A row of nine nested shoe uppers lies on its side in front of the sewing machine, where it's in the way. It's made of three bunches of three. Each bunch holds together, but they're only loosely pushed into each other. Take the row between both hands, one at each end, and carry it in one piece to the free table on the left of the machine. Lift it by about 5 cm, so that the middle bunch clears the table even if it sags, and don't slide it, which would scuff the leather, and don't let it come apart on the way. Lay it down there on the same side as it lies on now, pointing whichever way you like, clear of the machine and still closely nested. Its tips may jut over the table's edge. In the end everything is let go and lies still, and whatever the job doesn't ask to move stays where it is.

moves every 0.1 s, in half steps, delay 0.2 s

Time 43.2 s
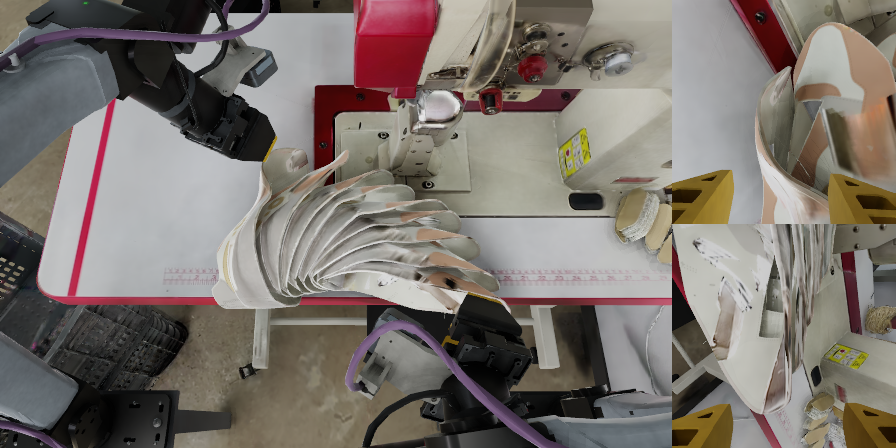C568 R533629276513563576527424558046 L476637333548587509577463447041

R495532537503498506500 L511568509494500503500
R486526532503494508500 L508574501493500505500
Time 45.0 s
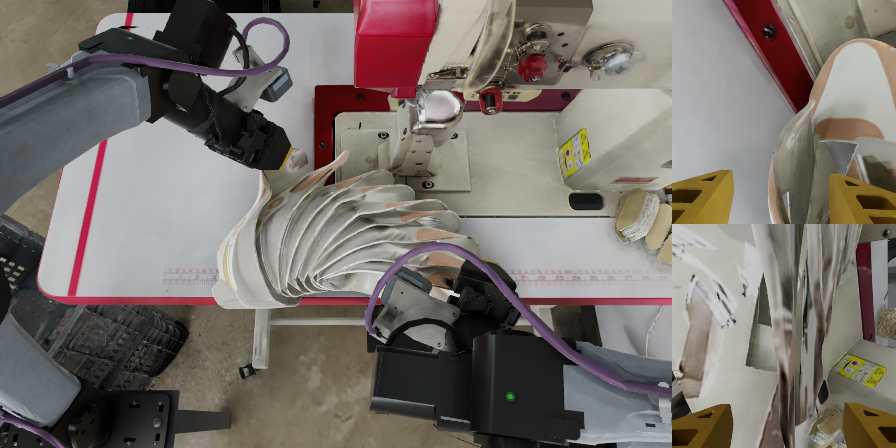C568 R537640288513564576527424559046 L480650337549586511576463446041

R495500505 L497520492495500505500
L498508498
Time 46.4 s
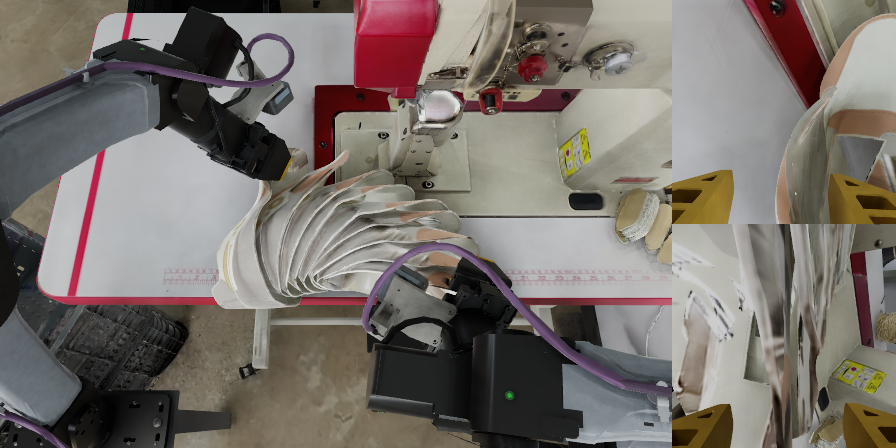C568 R536640289512563577529424558046 L479654336547588508577463448041

hold
hold
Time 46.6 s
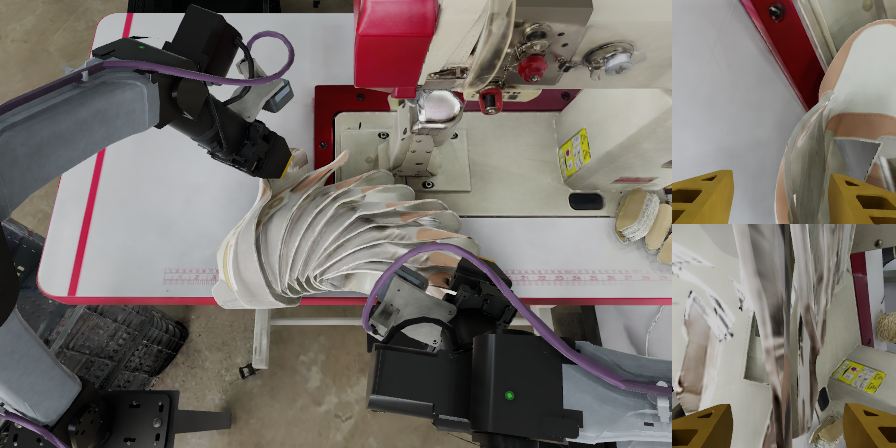C568 R536640289512563577529424558046 L479654336547588508577463448041

hold
hold
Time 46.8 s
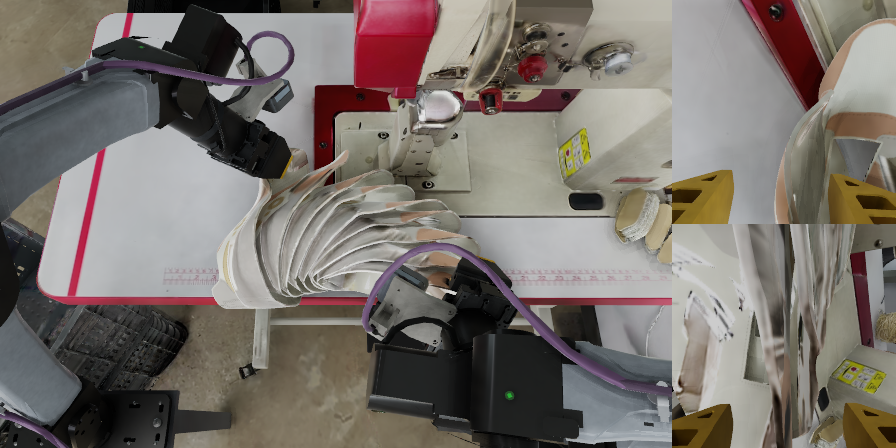C568 R536640289512563577529424558046 L479654336547588508577463448041

hold
R502502500500500498460 L500500500502500500460
R502502500500500498460 L500500500502500500460
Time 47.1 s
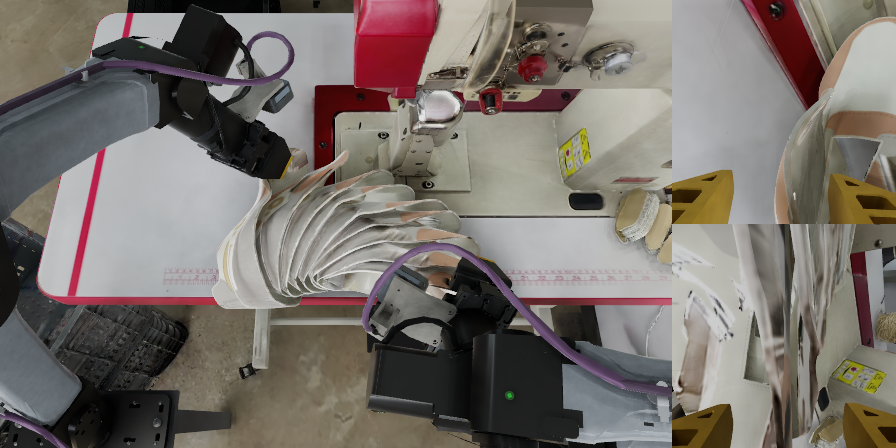C568 R536640289512563577529424558046 L479654336547588507577463448041

R502500500500500498476 L500500500500500500483
hold
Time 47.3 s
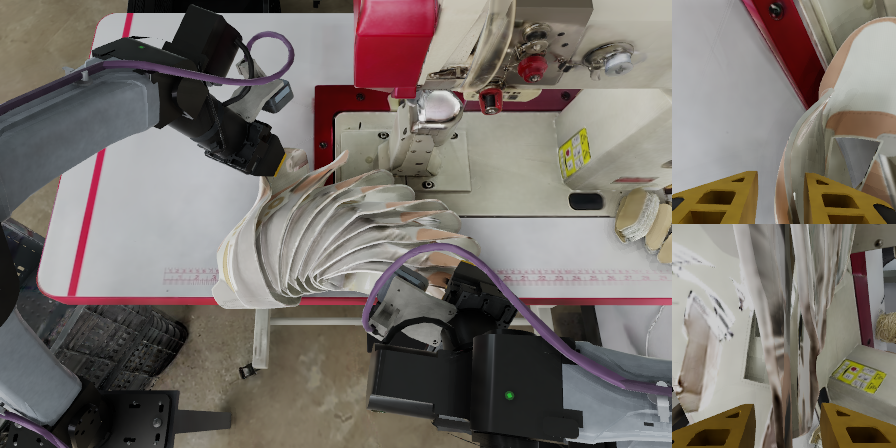C568 R536640289512562577529423558005 L479654336547588508577463448003

hold
hold
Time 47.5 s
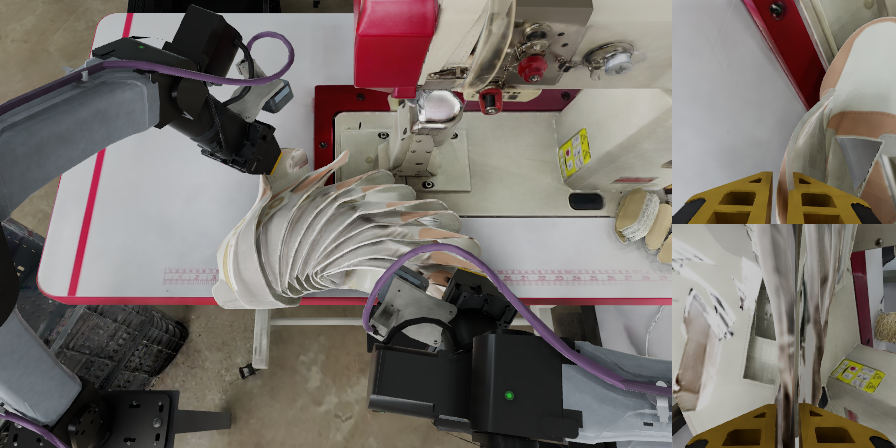C568 R536640289512562577529423558005 L479654336547588508577463448003

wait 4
R497498506500498504497 L506496497497504494498
R492494513503494508497 L511494493495508489498
R492474513503494508497 L511476495495508489498
R491452509503494508497 L514458496493508489498
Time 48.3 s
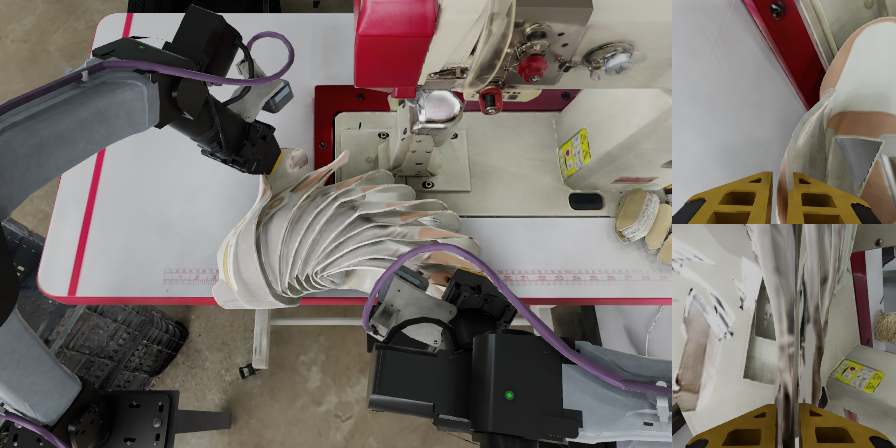C568 R536640289512563577528423558005 L479654336547588507577463447003

R489430505503496510497 L512438500488504487498
R487408506505498511497 L512426502488502487498
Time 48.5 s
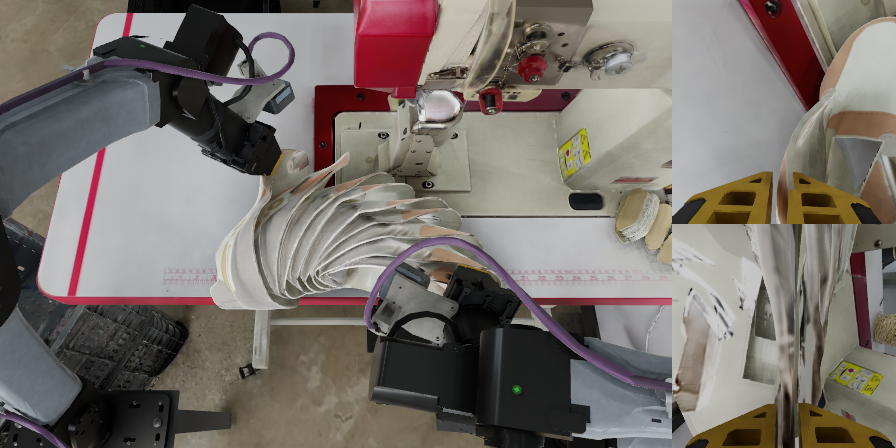C568 R537640290512563577527423559005 L479653335547588506576463446003

R487412506506498513497 L510436497486502486498
R491424507505500511497 L509450489484502488498
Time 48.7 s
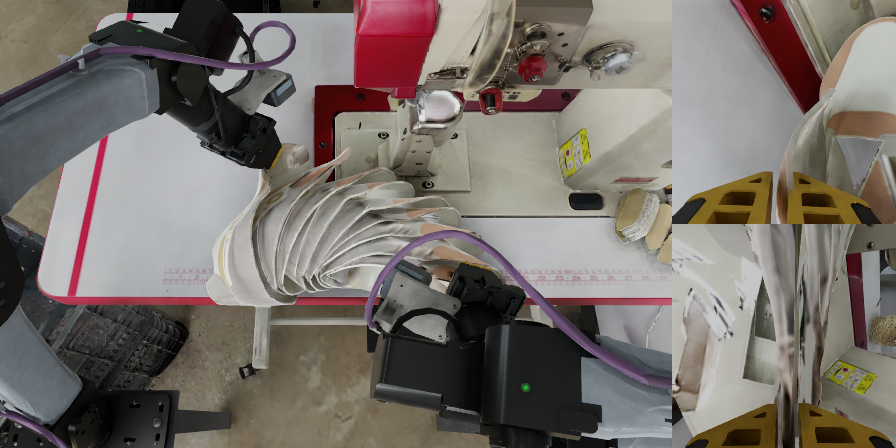C568 R536635290511564576525424560005 L480648337547588505575463446003

R493446505505500511497 L508470485484502488498
R491460505505500511497 L510480487488500487498
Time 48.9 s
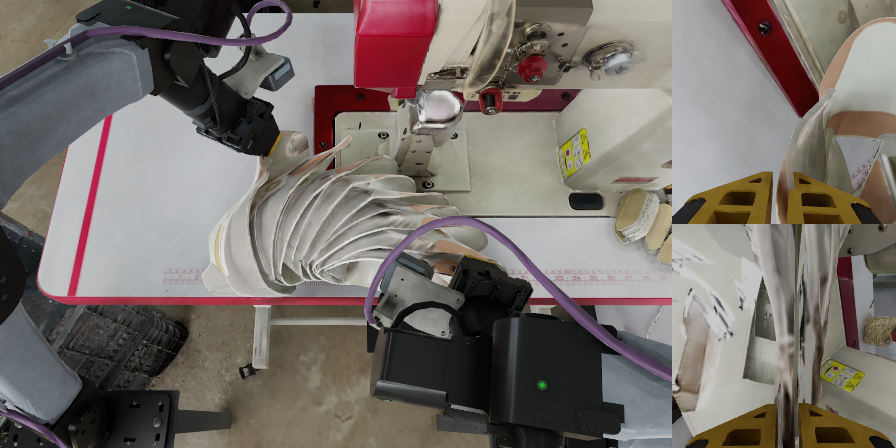C568 R536631290511564576525424560005 L479644338547588504575462446003

R491468505508500513497 L510486487490500487498
R489470507508500513497 L511486489490500487498
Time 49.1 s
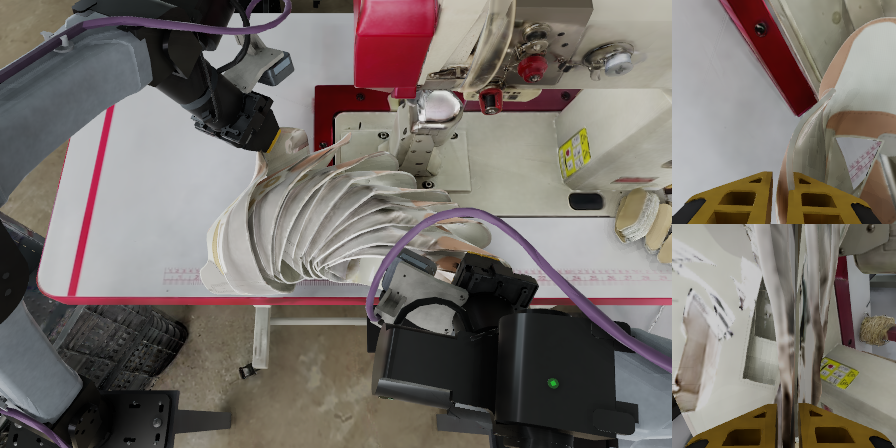C568 R536629290511564576525424560005 L479643337547588503575461446003

R487468508508500515497 L511486491490500487498
R487468508508500515497 L511486491490500487498
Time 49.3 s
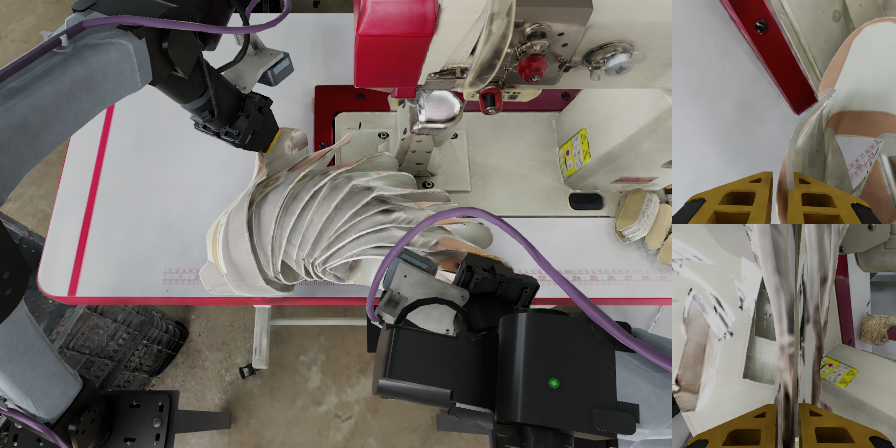C568 R537629290512564576524424560005 L479643337547588502575461447003

R489472507508500515497 L513486492492500487498
R489478507507500511497 L513488494497502490498
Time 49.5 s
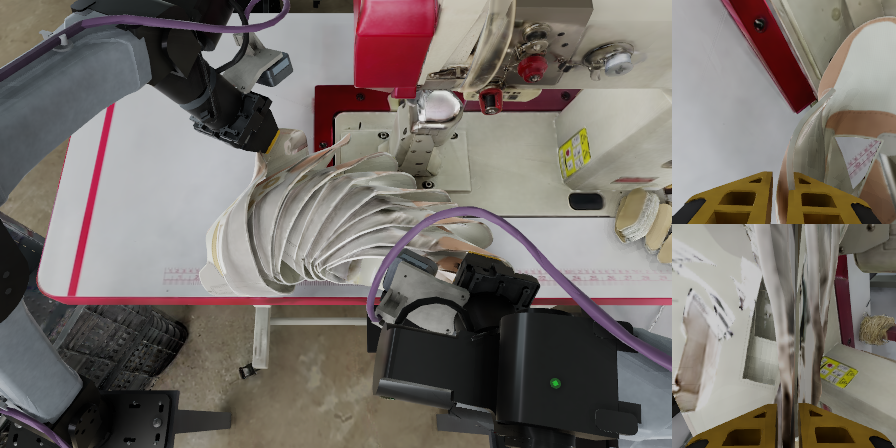C568 R536628290511564576525424560005 L479643337548588501575459448003

R489484507507502509497 L512492497499502492498
R487488508507502509497 L510494497499502494498
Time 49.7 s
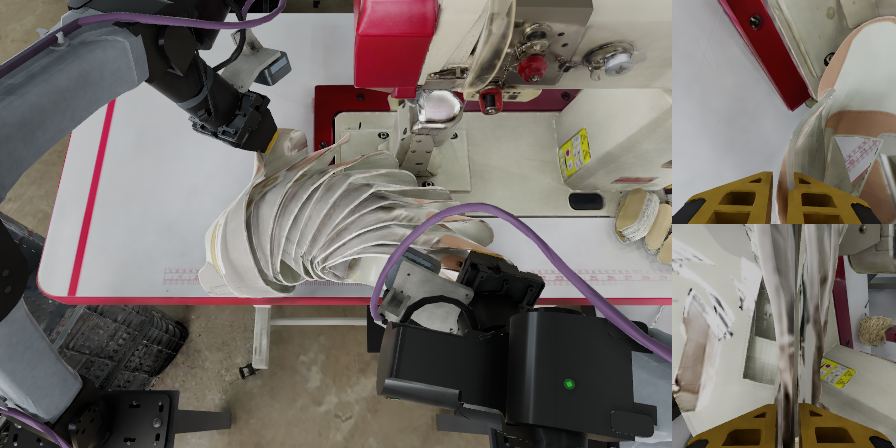C568 R537627290510564576525424560005 L479642336550587500574457448003

R487490508507502509497 L508494499
R487494506505502509497 L508496499
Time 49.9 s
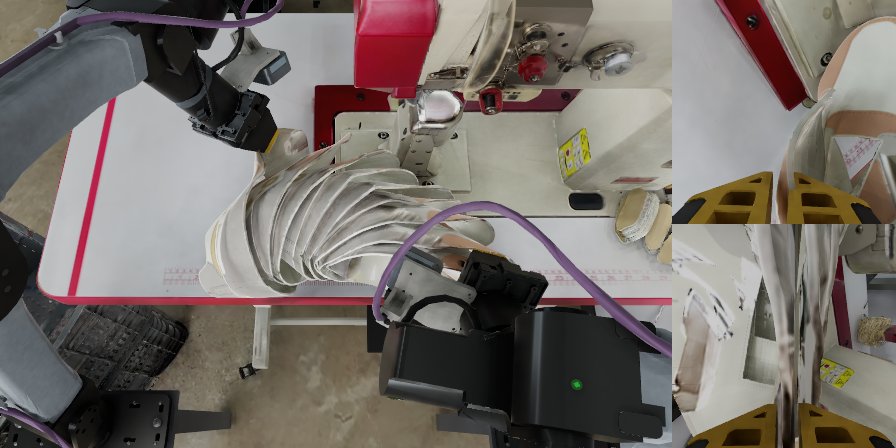C568 R537626290510564576525424560005 L479642336551586499574456449003

R489494505505502507497 L508496499
R487494506505502507497 L506498497
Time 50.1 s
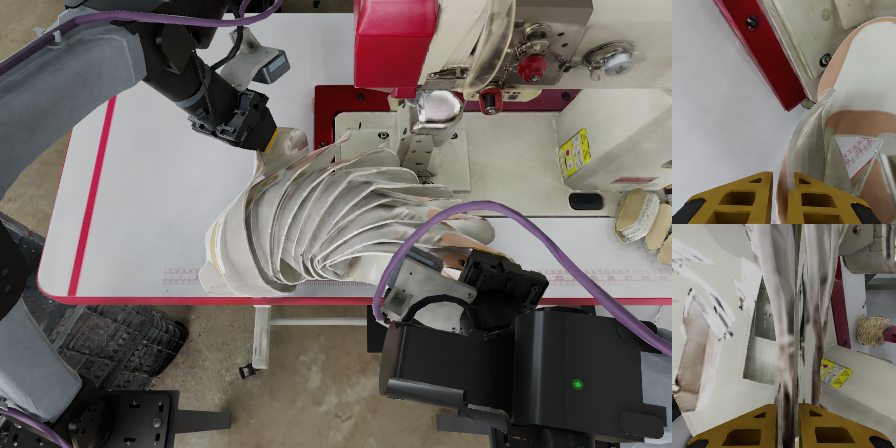C568 R537626290510563577525424560005 L479642337551586500574456449003

R488496503505502507497 L506498497
R488496503503502508497 L506500497
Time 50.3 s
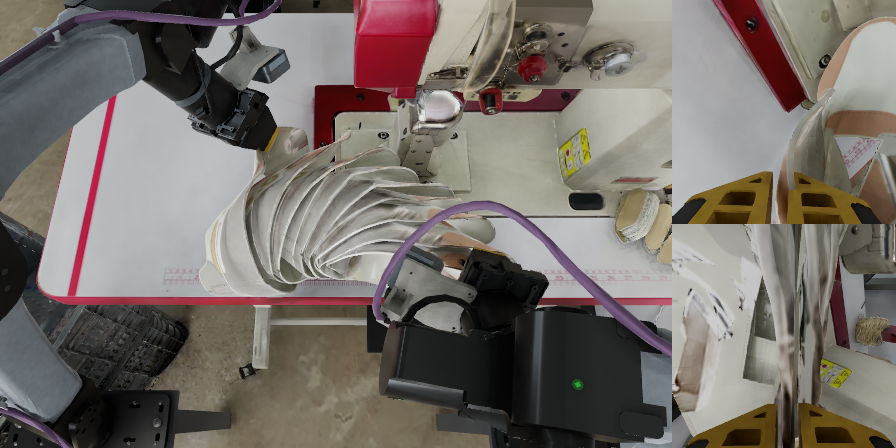C568 R537626290510563577525424559005 L479641337551586500574456448003

R488496503503502508497 L506500497
R489496505503502508497 L506500497
R467496506503500508497 L479500495500498498498
R443496511503496508497 L451500492500496498498
R421498514503494508497 L424500489498492498498
R409500515501490510497 L407500483500490502498
